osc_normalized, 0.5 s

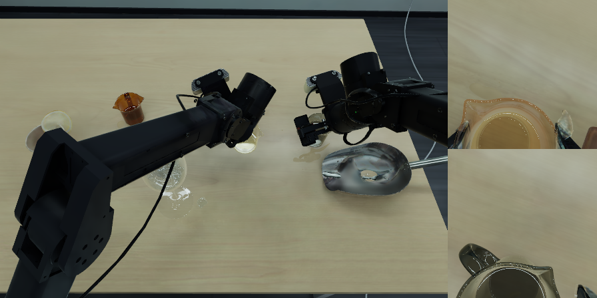R 476 -209 50, 45 17 -87, 35 -94 0, 87. L 507 8 53, 70 12 -70, 34 -92 18, 58. Camera 75 11 600, 53 -1 -85, -1 -100 0

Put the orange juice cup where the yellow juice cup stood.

[-0.147, 0.122, 0.373, 0.008, -0.039, 0.018, -1.00, 0.031, 0.240, 0.344, -0.002, -0.003, -0.007, -0.10]
